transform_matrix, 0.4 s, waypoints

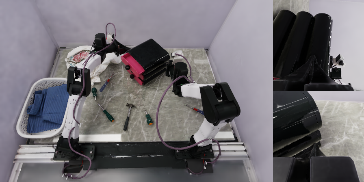R 477 -210 131, 97 10 -23, 10 -99 0, 0. L 602 35 151, 41 -90 -16, 9 -13 99, 0. Camera -123 9 860, 50 -2 -86, -2 -100 2
right matrix: 0.233 0.104 0.967 0.477 0.029 -0.995 0.100 -0.210 0.972 0.004 -0.235 0.131; gripper: 0.000
left matrix: 0.909 0.087 0.407 0.602 0.415 -0.132 -0.900 0.035 -0.024 0.988 -0.156 0.151; gripper: 0.000

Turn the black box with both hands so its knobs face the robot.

right matrix: 0.236 0.104 0.966 0.479 0.029 -0.995 0.100 -0.209 0.971 0.004 -0.238 0.131
left matrix: 0.906 0.078 0.415 0.602 0.422 -0.129 -0.897 0.037 -0.016 0.989 -0.149 0.155
